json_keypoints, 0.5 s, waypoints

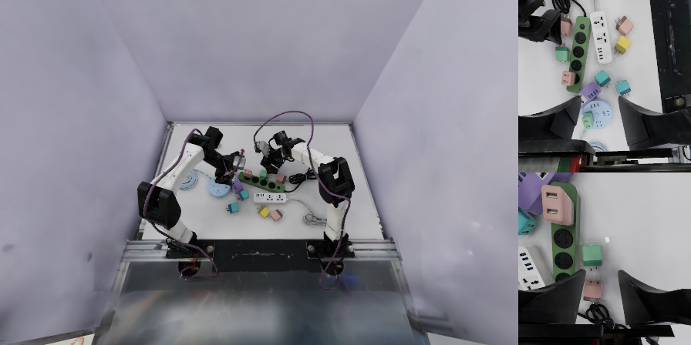R 395 -50 73, 18 55 -82, 96 -28 3, 58. L 271 115 184, -11 -67 -74, -98 18 -1, 70. Camera -167 11 944, 52 -1 -86, -1 -100 0
{"right": {"points": [372.8, -116.4, 171.1, 357.2, -39.7, 72.2, 432.0, -61.2, 74.4]}, "left": {"points": [284.5, 195.2, 272.0, 226.8, 123.0, 183.2, 315.1, 107.2, 184.1]}}

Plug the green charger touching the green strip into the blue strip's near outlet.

{"right": {"points": [365.1, -111.0, 163.7, 343.2, -34.8, 65.7, 418.3, -53.0, 65.1]}, "left": {"points": [285.4, 195.4, 270.2, 227.4, 123.8, 181.2, 315.5, 107.8, 181.7]}}
